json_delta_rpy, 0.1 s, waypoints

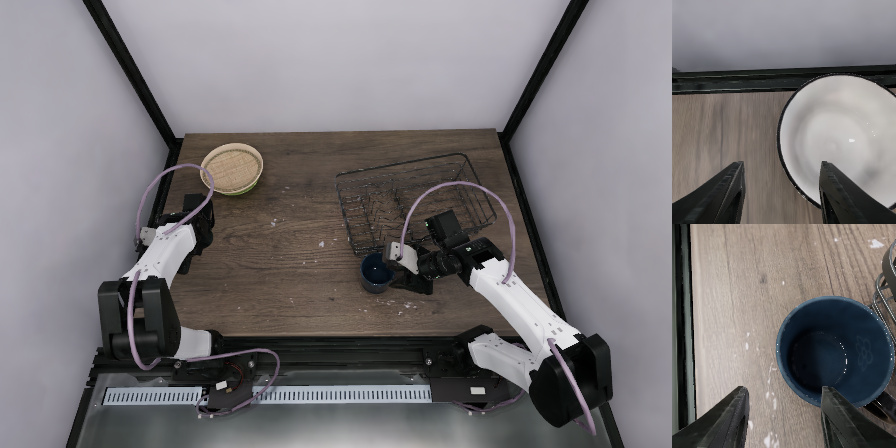R 172 -135 135, 10 63 -77, 99 -17 0, 37. L 232 436 116, 4 71 -71, 100 -5 0, 38. Camera -170 -4 958, 51 1 -86, -1 -100 -1

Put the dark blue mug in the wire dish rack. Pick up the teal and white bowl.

{"right": {"position": {"x": 0.2, "y": 3.5, "z": -5.5}, "rotation": {"roll": -0.4, "pitch": -0.1, "yaw": -0.2}}, "left": {"position": {"x": -0.1, "y": 3.6, "z": -7.9}, "rotation": {"roll": -0.4, "pitch": 0.4, "yaw": 0.0}}}
